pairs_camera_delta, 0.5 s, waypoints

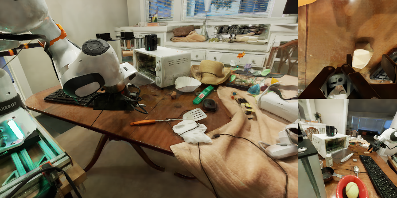R -105 25 705, 10 48 87, -99 -2 13, 54. Camera 378, -4 -89 -45

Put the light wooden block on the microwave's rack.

position x=+6 y=+16 z=+25 rotation rx=+0.2 ry=-0.5 rz=-0.2 grip=+1
